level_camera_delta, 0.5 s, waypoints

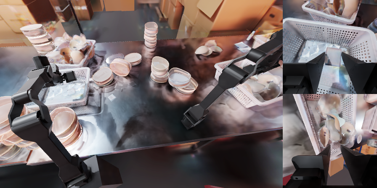R 683 433 494, 47 87 14, 87 -48 12, 27. L -505 523 519, -25 73 63, 93 0 36, 41. Camera 667, 0 79 61, 100 0 0

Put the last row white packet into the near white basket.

R500500500500500500499 L488602506488501496495
